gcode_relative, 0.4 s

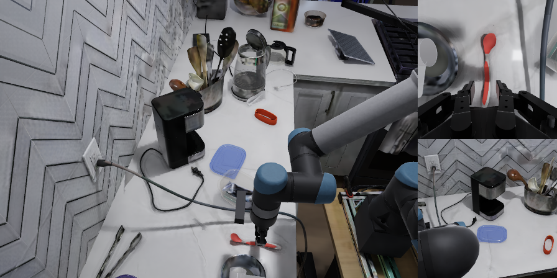R 440 180 67, 0 0 -100, 4 -100 0, 34. Camera 500 686 976, 12 -69 -71, -99 -17 -1

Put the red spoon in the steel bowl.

G91 G1 X0.9 Y-0.7 Z-10.2 A-0.2 B0.1 C-0.9 S34.3
